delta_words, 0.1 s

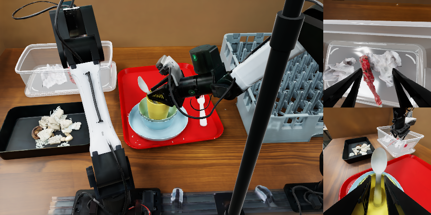R -22 511 636, -88 39 25, 28 2 96, 29. L -303 561 884, -17 88 44, 98 9 19, 65. Camera 626, 0 67 75, 100 0 0

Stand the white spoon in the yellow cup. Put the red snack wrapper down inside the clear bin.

R right 1 up 4 away 2 tipaway 1 cw 1 open 1 L right 0 tipaway 0 open 1
